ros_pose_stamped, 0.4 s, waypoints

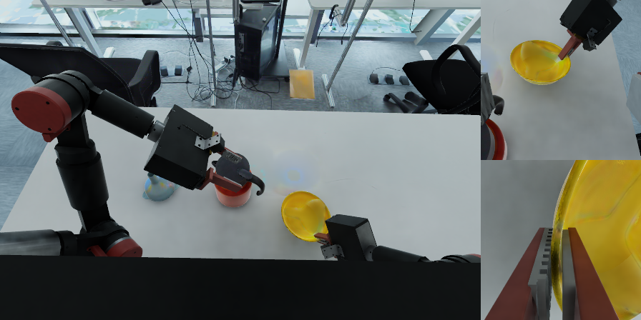R 253 -222 88, 38 35 -85, 80 33 50, 4. L 326 14 328, -15 -81 -57, -97 0 25, 70. Base. Head 0 60. Camera 109 3 734, 52 0 -86, 1 -100 1
right_pose: {position: {x: 0.2527, y: -0.2220, z: 0.0881}, orientation: {x: 0.514, y: 0.814, z: 0.261, w: 0.071}}
right_gripper: {position: 0.0044}
left_pose: {position: {x: 0.3264, y: 0.0135, z: 0.3279}, orientation: {x: 0.667, y: -0.584, z: 0.236, w: 0.398}}
left_gripper: {position: 0.0698}
base: {forward: 0.0000, left: 0.0000, turn_left: 0.000}
head: {pan: 0.000, tilt: 1.050}

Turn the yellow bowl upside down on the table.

right_pose: {position: {x: 0.2426, y: -0.1832, z: 0.1124}, orientation: {x: 0.593, y: 0.706, z: 0.374, w: -0.095}}
right_gripper: {position: 0.0000}
left_pose: {position: {x: 0.3128, y: 0.0203, z: 0.2967}, orientation: {x: 0.678, y: -0.552, z: 0.244, w: 0.420}}
left_gripper: {position: 0.0700}
head: {pan: 0.000, tilt: 1.049}
